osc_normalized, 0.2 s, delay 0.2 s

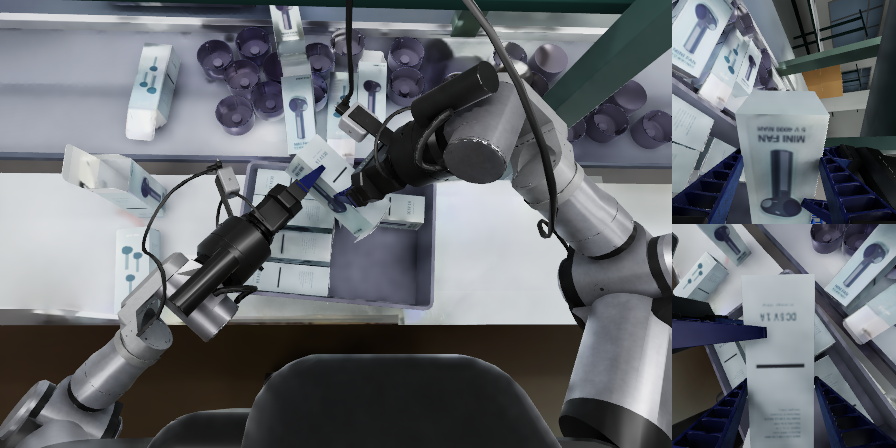R 403 -29 253, 10 57 -82, 78 -55 -28, 66. L 417 33 244, 78 -56 -29, 6 -38 92, 68. Camera 167 11 884, 25 -3 -97, 0 -100 3

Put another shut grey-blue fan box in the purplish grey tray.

[0.004, 0.006, 0.007, 0.011, -0.002, 0.000, -0.07, 0.000, 0.000, 0.000, 0.000, 0.000, 0.000, -0.25]
